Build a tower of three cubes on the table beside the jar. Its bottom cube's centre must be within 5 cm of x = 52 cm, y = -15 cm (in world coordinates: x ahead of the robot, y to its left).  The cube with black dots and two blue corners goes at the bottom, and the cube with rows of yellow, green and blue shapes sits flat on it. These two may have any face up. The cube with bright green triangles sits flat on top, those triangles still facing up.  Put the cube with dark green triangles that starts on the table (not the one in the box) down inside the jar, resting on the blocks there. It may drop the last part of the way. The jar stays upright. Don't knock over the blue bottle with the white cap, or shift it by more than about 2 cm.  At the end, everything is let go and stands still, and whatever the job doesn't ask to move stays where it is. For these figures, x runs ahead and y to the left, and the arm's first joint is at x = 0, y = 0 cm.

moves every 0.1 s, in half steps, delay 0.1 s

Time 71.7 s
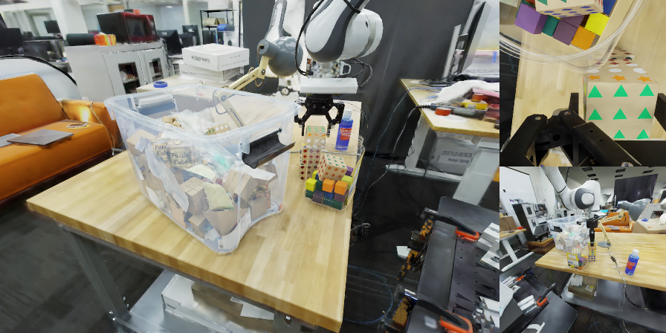C530 R548576425501600499401501517075e598440344

R496498504
R496496504
R496496502
R498496502
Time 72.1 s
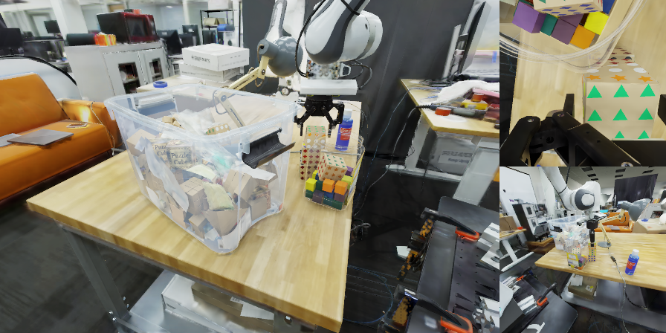C530 R548576425500600500401500517079e597441344

R498496502
R500496502
hold
R500474500
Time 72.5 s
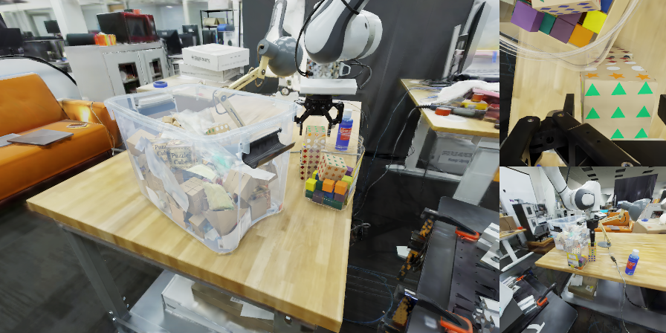C530 R548576426500600500401500517079e597441344

R500452498
R502418496
R505390491
R511390487
